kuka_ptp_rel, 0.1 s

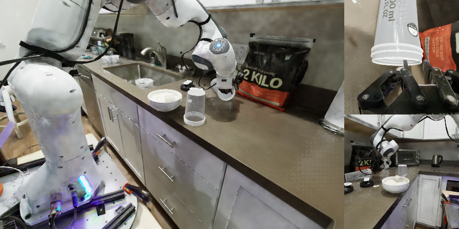R joints 7 33 -10 -101 91 169 27, 774 -63 65, 71 12 -69, 68 -39 62, 34. Camera -10 -486 380, 56 66 -49, 76 -64 1

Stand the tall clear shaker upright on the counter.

PTP_REL {A1 0.34, A2 0.26, A3 -0.06, A4 0.29, A5 -0.30, A6 0.28, A7 0.53}
GRIP(33.0)
